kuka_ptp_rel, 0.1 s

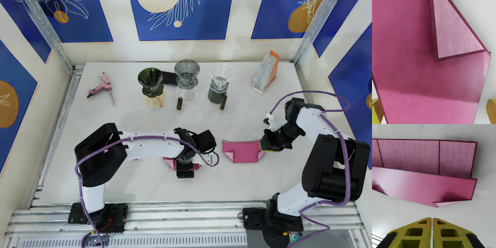R joints -10 91 57 -62 -19 -14, 243 -296 67, -3 34 -94, 4 -94 -34, 0. L joints -61 110 72 -46 -13 27, 208 5 23, 23 2 -97, -97 -6 -23, 91. Camera -124 -14 851, 52 2 -86, 3 -100 -1

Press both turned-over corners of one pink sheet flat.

R: PTP_REL {A1 0.35, A2 0.10, A3 2.23, A4 -1.36, A5 -0.47, A6 0.68}
L: PTP_REL {A1 0.40, A2 -0.89, A3 1.33, A4 -2.50, A5 0.34, A6 -0.79}
L: GRIP(72.0)
